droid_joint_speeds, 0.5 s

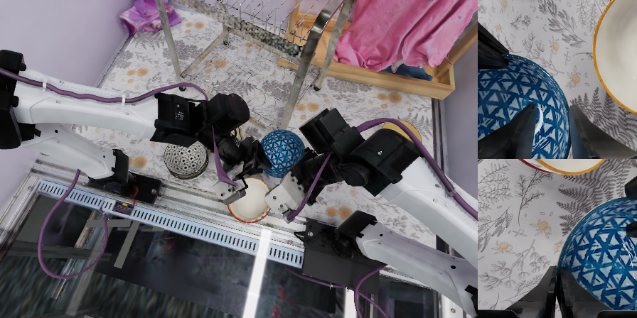R joints 54 53 46 -63 -18 -92, 102 -132 145, -4 45 -89, 51 78 37, 4. L joints -68 79 47 -12 30 78, 98 -61 146, -20 -77 -61, -43 63 -65, 25. Camera -135 -64 705, 39 11 -91, 26 -96 0

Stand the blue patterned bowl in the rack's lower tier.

[0.00, 0.00, 0.00, 0.01, 0.00, 0.02, 1.00, 0.01, 0.00, 0.01, -0.01, 0.01, 0.00, 1.00]
